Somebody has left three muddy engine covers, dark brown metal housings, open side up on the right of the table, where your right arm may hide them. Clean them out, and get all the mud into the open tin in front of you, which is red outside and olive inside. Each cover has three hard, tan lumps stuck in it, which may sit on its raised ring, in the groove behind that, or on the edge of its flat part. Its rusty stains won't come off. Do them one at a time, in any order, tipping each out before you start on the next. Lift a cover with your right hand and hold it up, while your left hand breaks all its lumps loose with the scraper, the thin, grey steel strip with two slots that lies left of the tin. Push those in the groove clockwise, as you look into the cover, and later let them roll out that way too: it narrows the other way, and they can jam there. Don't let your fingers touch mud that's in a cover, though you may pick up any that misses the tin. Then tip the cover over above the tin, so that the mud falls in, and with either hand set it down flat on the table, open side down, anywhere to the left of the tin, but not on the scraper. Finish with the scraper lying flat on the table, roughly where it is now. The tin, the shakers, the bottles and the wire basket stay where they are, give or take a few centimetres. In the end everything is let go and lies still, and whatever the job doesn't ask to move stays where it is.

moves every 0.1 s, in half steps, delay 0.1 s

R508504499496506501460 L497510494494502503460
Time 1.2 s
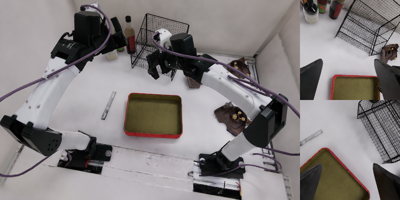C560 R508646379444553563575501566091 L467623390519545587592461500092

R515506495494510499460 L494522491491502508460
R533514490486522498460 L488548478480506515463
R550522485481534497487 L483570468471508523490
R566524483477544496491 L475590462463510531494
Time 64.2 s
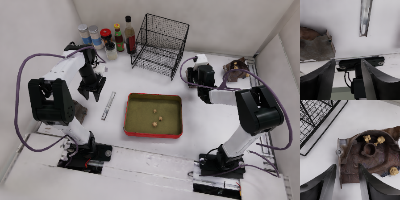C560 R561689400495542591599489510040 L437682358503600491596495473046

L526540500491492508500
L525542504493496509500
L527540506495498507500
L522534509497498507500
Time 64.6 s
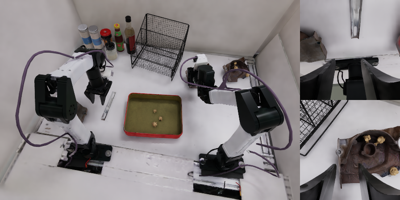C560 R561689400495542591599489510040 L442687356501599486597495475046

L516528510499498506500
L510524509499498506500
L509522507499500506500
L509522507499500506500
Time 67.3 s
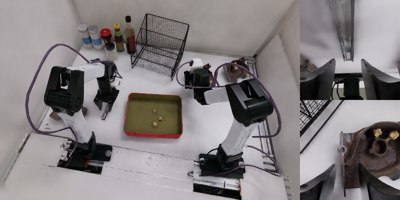C560 R559699402495544590599488511040 L446704355497599483597499475046

R491486522511500502500 L501518504
R491480522511500504500 L501518504
R493484521511500502500 L500520502
R495488519509500503500 L500520500
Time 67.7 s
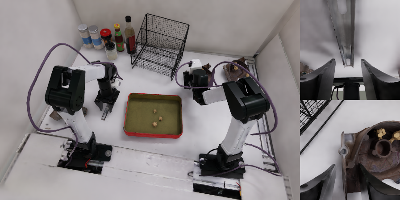C560 R558701403495544590599489511040 L446707356497599484597499475046

R495488517509500503500 L500518500
R496484515509500503500 L500514502
R496484513509500503500 L500510502
R496482513509500503500 L500508500
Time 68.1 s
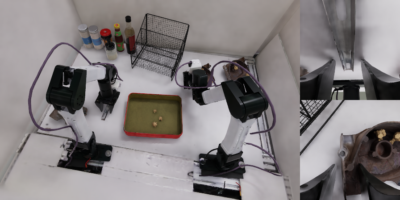C560 R558701404495543590599489511040 L446709356497599484597499475046

R496484511507500503500 L500508498
R496486511506500501500 L500508498
R497490509 L500508498
R497494505 L500508498
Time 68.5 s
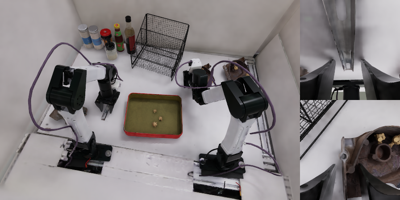C560 R558700405495541591599489510040 L446709356497599484597499475046

L500508498
L500508498
L500508498
L500508498
L500508498
L500508498
L500508498
R502502500498500500460 L500508498498498500460
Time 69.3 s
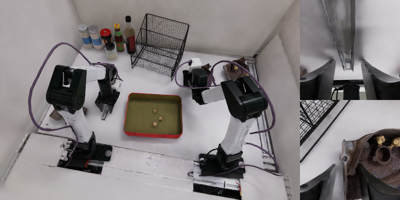C560 R557699405495540592599489510040 L446709356497599484597499475046

R502502500500500500460 L500508498498498500460
R500502498498498500474 L498508498498498500468
R500500498500498500477 L498508498500500500480
R500500498500498500477 L498508498500500500480
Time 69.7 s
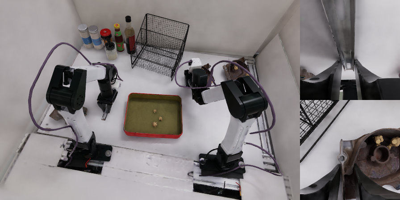C560 R558699405495540592599489510024 L447709356497599484597499476022

R500500498498498500477 L498508498500500500480
L498508498
L498508498
L498508498
L498508498
L498508498
L498508498
L498508498
L498508498
L498508498
L498508498
L498508498
L498508498
L498508498
L498508498
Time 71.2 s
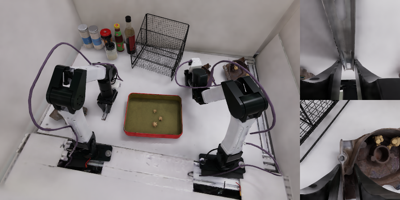C560 R558699405495540591599489510024 L447709356497599484597499476022

L498508498
L498508498
R500492500 L498500498
R500484500 L498490498
R500460498499494496490 L498468500506504501490
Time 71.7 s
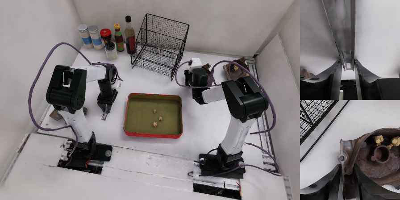C560 R558699405495541591599489511024 L447709356497599484597499476022

R500434500499488494490 L498446500512508502490
R495410493498476488490 L499420504525518504490
R488390490500464486490 L499398504535526504490
R484378478505458483490 L498388502543532505490
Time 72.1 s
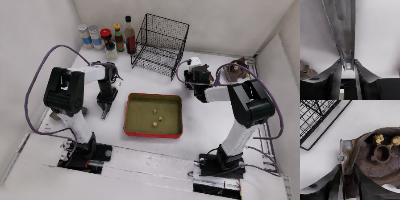C560 R556696400487550586597489521024 L447704357496599491596501473022

R478378467507452481490 L494390499544536507490
R472390452507448479490 L500402488543536505490
R468400443505446479490 L509414478541536505490
R465408439505444479490 L525426467541534501490
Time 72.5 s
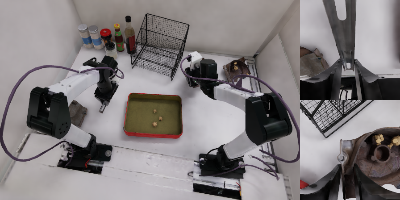C560 R553683392472555578589485543024 L449689357496599516591510460022

R463410435505444481490 L537430465542532499490
R463414437507444483490 L543436466544528495490
R459418436508444485490 L543440468541522493490
R464434453510454488490 L531454479533512492490
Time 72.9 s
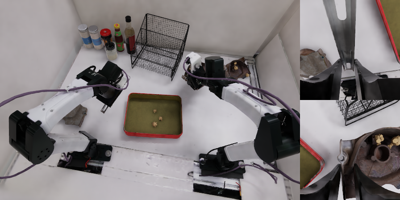C560 R550674379458562566574482565024 L456679351504593536582518445022

R464438453511454490490 L532456484533508490490
R463442449511454492490 L534454484535508488490
R467444461513460494490 L532458486530508487490
R462440456516456497490 L538448487533508480490
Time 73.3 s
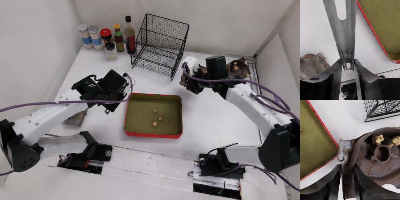C560 R546670368448568552558483580024 L462673346512587548576523439022

R459440450516454497490 L539444489534506476490
R461446460516458499490 L537452494533504478490
R457448452516456499490 L545446490532506474490
R456452446514454502490 L545442492533504470490
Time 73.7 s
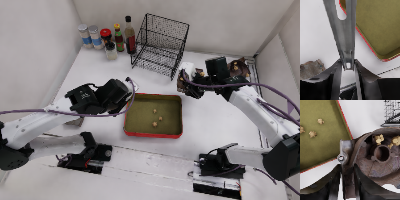C560 R542666358441570540541483590024 L468668341523579557572525436022

R460458456514458502490 L544446495530502471490
R457462448515456504490 L548440494531504466490
R456466445515454504490 L548438494530502462490
R459468452513458506490 L544442495527502465490
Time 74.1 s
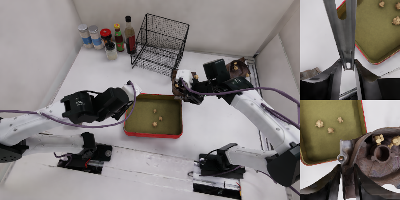C560 R538664348435571527523484596024 L474663337534570563570526433022

R456474445512456508490 L547438492524502461490
R456482443512454508490 L549432492523502458490
R457484448512458508490 L547438492522502460490
R455494441510456511490 L551434489519502456490
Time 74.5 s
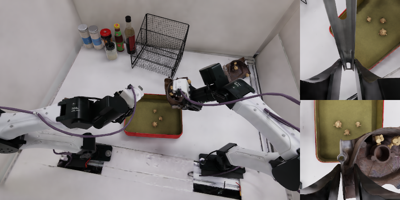C560 R534663337431571514504485599024 L481657333547559566568523430022

R457506436506454511490 L551430489517500455490
R460514442504458510490 L547434490515500457490
R458528434502456510490 L553436487512502453490
R458534430500456510490 L554438485512502451490
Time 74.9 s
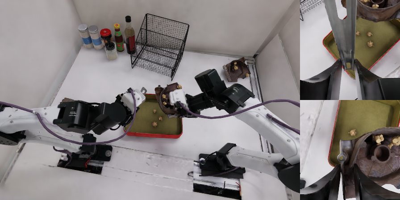C560 R529663327428570500485484598024 L488652330558548566567519428022

R461532438502460510490 L551442487508502454490
R460524446502462514490 L562444481507506448490
R460518456503466516490 L571446478505506444490
R465512473505474515490 L558452484504504453490
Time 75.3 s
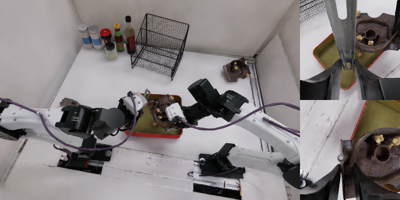C560 R527668316430570485468488594024 L495650326568536564566510425022

R467506487505482515490 L560452482501504455490
R472500501507488515490 L557450488499502456490
R472500505507490515490 L557460486497502460490
R474500502506490513490 L553468487496502466490
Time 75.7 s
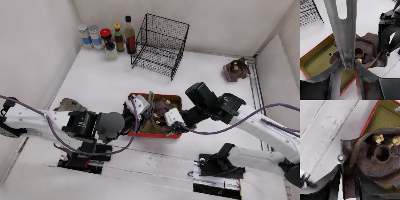C560 R526669313430569480462488592024 L503648323575525562564500423022

R476500502506492513490 L545468488495500470490
R476500504506492513490 L537468492496500474490
R478500504506492511490 L529468493494500475490
R479500506506492511490 L525468494494500475490
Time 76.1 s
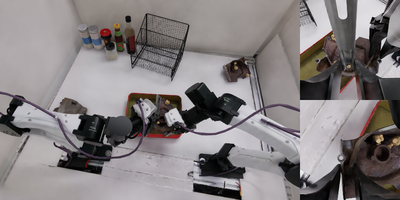C560 R525669313430568480462488592024 L509649321576522561563497422022

R479500506506494511490 L519472495494500479490
R481498505504494510490 L519476495495500481490
R485498507503496508490 L521476494493500481490
R491496506 L521476494493500481490
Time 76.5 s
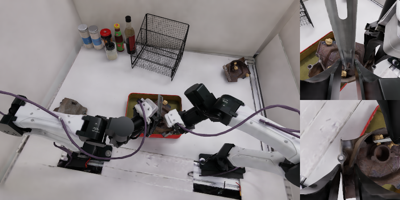C560 R523669313428566479460485590024 L511649321577520561563493423021

R495498505 L517476495495500483490
L512474496495500485490
L508472497497500484490
L508472497497500484490
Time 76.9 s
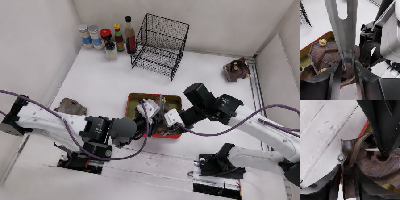C560 R522669314427565479459483590024 L513650320577520561563491423021

L508472497498500486490
L506474499498500486490
L504476499498500488490
L502480500498500490490
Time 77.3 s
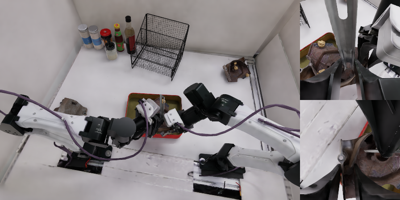C560 R522669314427565479459483590024 L514648320578518560563489423021

L500486500499500494490
L500490500
L498492500
L498494500
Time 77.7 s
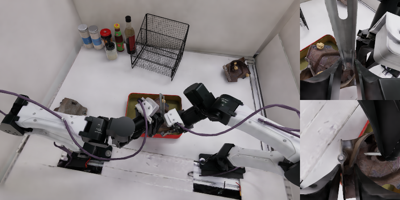C560 R522669314427565479459483590024 L514647320578516560562487423022

L498496500
hold
hold
hold
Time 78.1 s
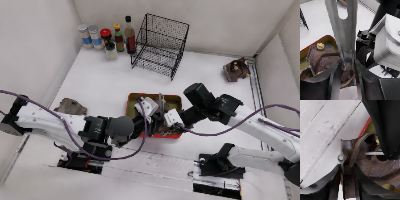C560 R522669313427565479459483590024 L514646320578516560562486423022

hold
hold
hold
hold
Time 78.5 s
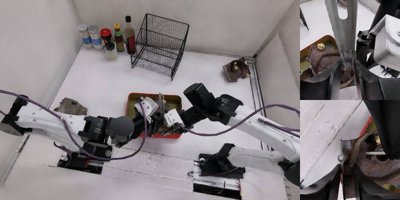C560 R522669313427565478459484590024 L514646320578516560562486423022

L500510502
L498520502
L497532505
L497544505
L495550505501502504490
L497538505
L494526503
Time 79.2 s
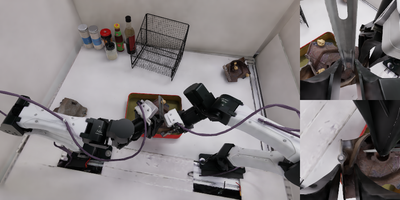C560 R522669313427565478459484590024 L513651320578517560562487423022

L492520501
L488522500
L488524498
L488522498
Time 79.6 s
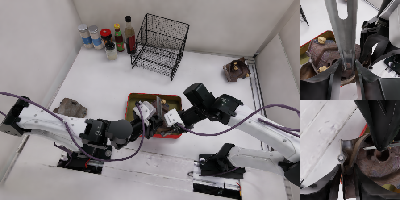C560 R522669313427565478459484590024 L512653320578516560562486423022

L486522498
L488522498
L491522497
L496524499501502506490
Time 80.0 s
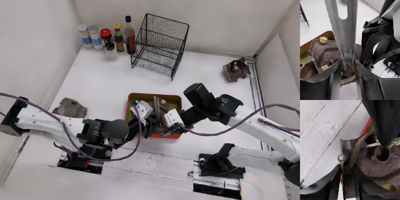C560 R522669313427565478459484590024 L510652320578515560562485423022

L496526499501502508490
L496526499501502508490
L496526499501502508490
L498524498501502506490
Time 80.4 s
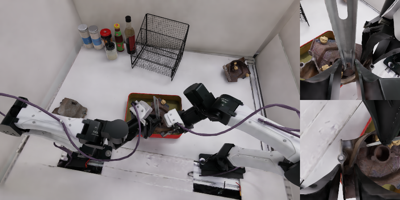C560 R522669313427565478459484590024 L510653320578515560562485423022

L500516498
L500508498
L502504498
L502504498
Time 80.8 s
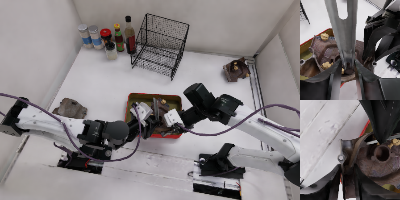C560 R522669313427565478459484590024 L510655320578516560562486423022

L502504498
L502504498
hold
L500504498
L497506496500504498490
L497506496
L497506496
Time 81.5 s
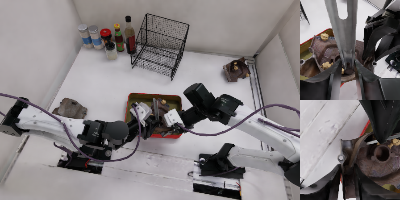C560 R522669313427565478459484590024 L510655320578515560562485423022

L500504498
L500504500
L500504498
L500504498503502504490
L500504498512504510490
L499504496521506519490
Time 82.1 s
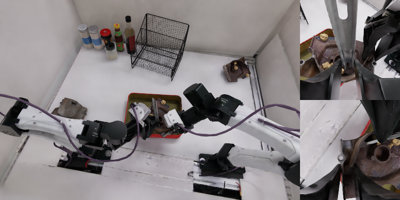C560 R522669313428565478459484590024 L509655320579515559561485422022

L496502499531508525490
L492502503535508529490
L489502510528506524490
L485502517521504519490
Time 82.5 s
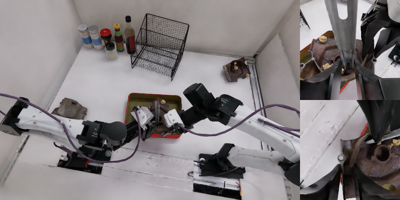C560 R522669313427565478459483590024 L510655319581515556557497418022

L482502523514502512490
R504502497 L480504526510502509490
R505504495 L480506526508500509490
R507504493 L482508525508496509490
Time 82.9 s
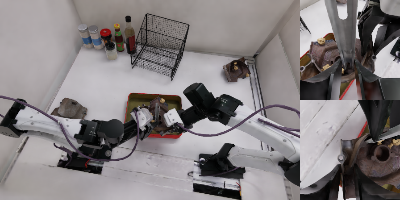C560 R521669314426564479459482589024 L509655319584514552552502415022

R507504491495500497490 L484508523508492509490
R509504490495500495490 L486508523508490509490
R507504491495500495490 L486508523508488509490
R507504493 L486506525508488509490
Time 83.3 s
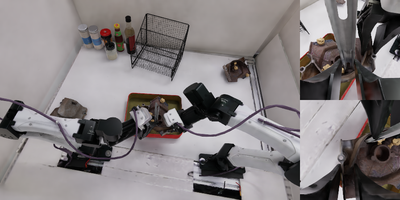C560 R521669314426564480459481589024 L509655319586514549549503413022

R507504495 L486506525508488509490
R505504495 L486506525506488509490
L490500516503490504490
R493496505 L499488504499496496490
